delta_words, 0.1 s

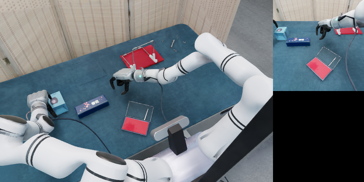R -88 865 659, -41 75 -53, -79 1 62, 47, tips -18 91 120, -35 133 137, -34 87 88, -48 86 75, -63 84 62. L -384 842 543, 39 90 17, -43 2 90, 98, tips 13 75 133, 27 164 136, 35 91 91, 42 91 65, 60 93 55. Camera 940, 0 80 60, 100 -1 0

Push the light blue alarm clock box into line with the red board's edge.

R right 25 up 3 away 8 tipnear 1 ccw 6 tipleft 1 L right 6 up 1 near 13 tipnear 3 cw 2 tipleft 5 open 5t500500500i500500500
